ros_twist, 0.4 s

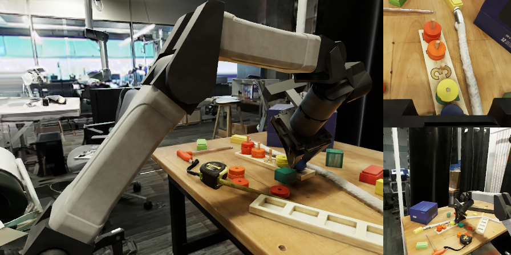R 512 -7 36, 33 62 -71, 94 -28 20, 32. Camera 14 -326 234, 54 82 -20, 83 -55 -2

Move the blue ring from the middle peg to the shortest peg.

twist: {linear: {x: 0.006, y: 0.003, z: -0.004}, angular: {x: 0.02, y: -0.04, z: 0.00}}
gripper: {position: 0.018}
